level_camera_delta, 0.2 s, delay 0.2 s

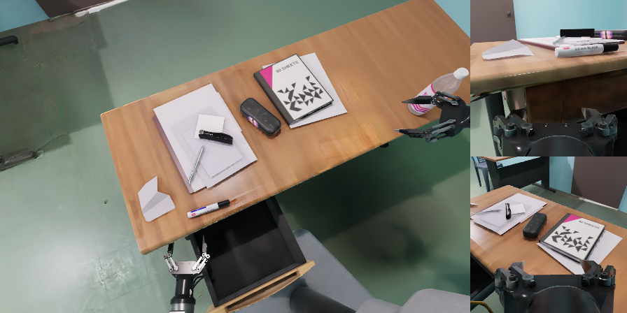R 425 564 316, -74 58 34, 42 0 91, 88. L -136 839 39, -1 26 97, 100 1 1, 88. Camera 1024, 1 94 34, 100 -1 0

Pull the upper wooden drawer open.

L520501492500502499500
